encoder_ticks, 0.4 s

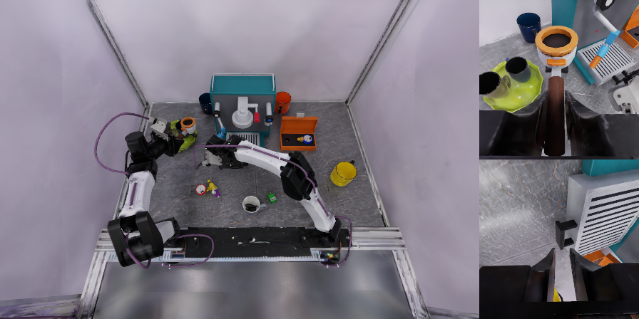R joints 55 130 114 -62 19 -36, 316 39 75, 36 -1 -93, 93 1 36, 21. L joints 16 66 41 3 44 14, 352 286 205, 83 -49 -26, -50 -86 4, 22. Camera -171 29 951, 50 1 -87, 0 -100 -1
2679,3528,3345,1338,2261,1639,21,2227,2794,2517,2079,2548,2207,22

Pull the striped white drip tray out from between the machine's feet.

2670,3540,3324,1363,2256,1628,23,2227,2794,2517,2079,2548,2207,0
